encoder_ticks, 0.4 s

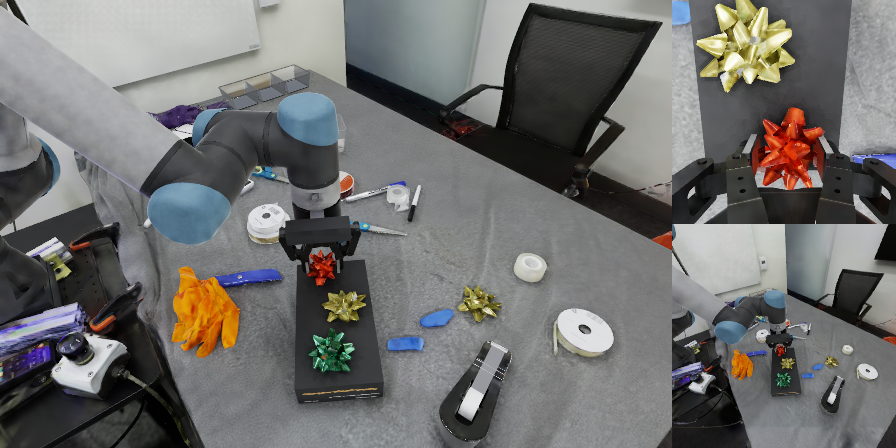R joints -226 -63 107 -133 -90 75, 496 -320 90, -1 1 -100, -86 52 1, 44. Camera 271 -725 601, 40 63 -67, 82 -58 -5
-522,1333,3260,534,1022,2906,44

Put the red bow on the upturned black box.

-525,1338,3257,530,1022,2906,41
